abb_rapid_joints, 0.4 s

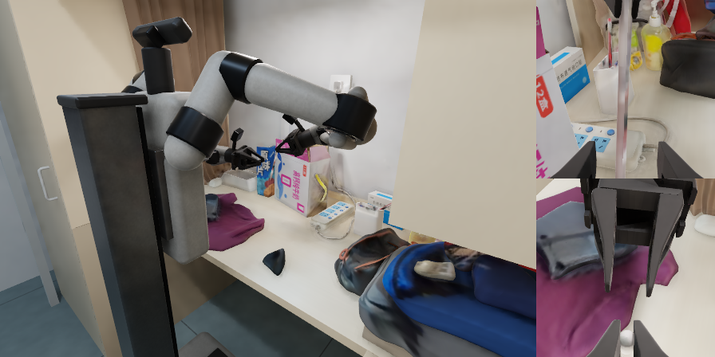R joints -51 61 -56 -108 41 -16 -66, 385 -26 288, -25 87 -42, 92 35 19, 6. L joints -38 71 -71 -114 41 -36 -26, 370 51 233, 28 -96 -6, -95 -27 -13, 28. Camera -359 -616 526, 71 61 -34, 65 -76 0
T_ROB_R: MoveAbsJ [-51.2,61.1,-56.3,-107.6,40.8,-15.5,-65.7], vmax, fine, tool0;
T_ROB_R: g_MoveTo 5.8;
T_ROB_L: MoveAbsJ [-38.1,70.9,-70.9,-114.1,41.3,-35.7,-25.9], vmax, fine, tool0;
T_ROB_L: g_MoveTo 28.4;

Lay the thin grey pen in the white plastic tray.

T_ROB_R: MoveAbsJ [-51.2,61.4,-56.5,-108.5,41.3,-15.1,-66.0], vmax, fine, tool0;
T_ROB_R: g_MoveTo 0.0;
T_ROB_L: MoveAbsJ [-36.7,69.3,-70.2,-112.9,40.6,-37.4,-25.9], vmax, fine, tool0;
T_ROB_L: g_MoveTo 29.6;
